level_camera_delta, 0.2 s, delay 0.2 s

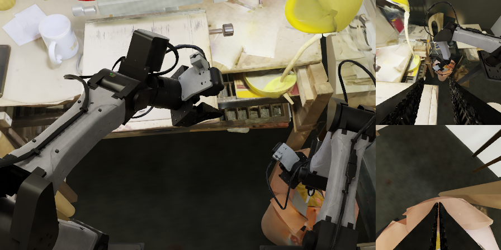R 281 1179 460, -29 82 50, 68 -19 71, 5. L 39 663 394, 83 54 13, 13 3 -99, 49. Camera 854, -2 89 46, 100 2 0

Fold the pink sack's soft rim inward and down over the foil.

R512496484500498505501 L500500500500500500501
